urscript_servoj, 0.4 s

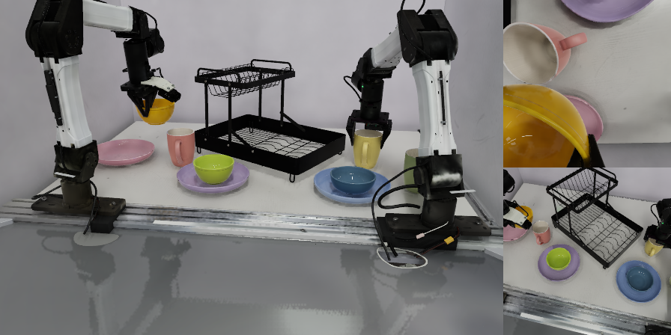R joints 15 113 83 -51 5 28, 396 -304 73, 18 -4 -98, 21 98 0, 81. L joints -15 88 78 -73 0 87, 282 323 180, 11 -2 -99, -97 22 -12, 4. Camera -853 -112 498, 92 11 -38, 12 -99 0
servoj([0.2651, 1.9733, 1.4554, -0.8818, 0.0839, 0.4867]) # right
rq_move(39) # right
servoj([-0.2680, 1.5416, 1.3636, -1.2779, 0.0004, 1.5127]) # left
rq_move(244) # left

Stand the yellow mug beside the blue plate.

servoj([0.2653, 1.9397, 1.5506, -1.0109, 0.0839, 0.4869]) # right
rq_move(149) # right
servoj([-0.0675, 1.6320, 1.3427, -1.1787, -0.0026, 1.4434]) # left
rq_move(255) # left
